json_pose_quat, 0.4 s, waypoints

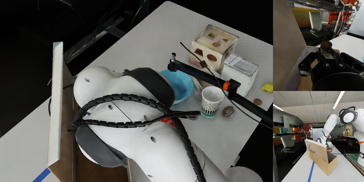R 672 -306 143, 72 -62 -31, -64 -77 3, 45. Camera 3 344 1132, 39 -53 -76, -80 -59 0
{"arm": {"position": [0.672, -0.306, 0.143], "rotation": [0.212, 0.763, -0.268, 0.548], "gripper": 0.045}}

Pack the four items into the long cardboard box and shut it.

{"arm": {"position": [0.690, -0.300, 0.082], "rotation": [0.195, 0.762, -0.268, 0.556], "gripper": 0.031}}
